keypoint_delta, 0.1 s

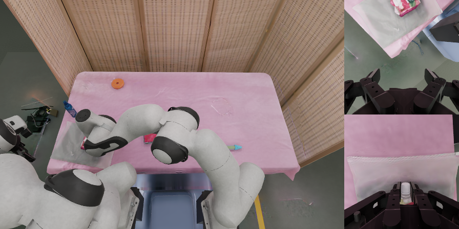R -371 1087 440, -1 100 -1, -18 -1 -98, 16. L -601 840 305, 0 100 0, 74 0 -68, 85. Camera 1131, 1 86 51, 100 -2 0

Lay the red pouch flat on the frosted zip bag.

R493504501498500488503501519 L500500500503500497497500503
